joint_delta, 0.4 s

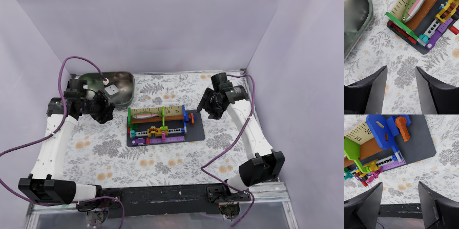R joints 12 92 94 -68 -5 40, 330 -198 224, 39 16 -91, -39 -87 -31, 59. L joints -5 85 92 -66 24 39, 327 229 253, 44 -44 -78, -76 -65 -6, 45. Camera -81 -27 966, 48 -3 -88, -4 -100 1

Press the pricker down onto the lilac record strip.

R501498504504494502501 L500500500500500500501
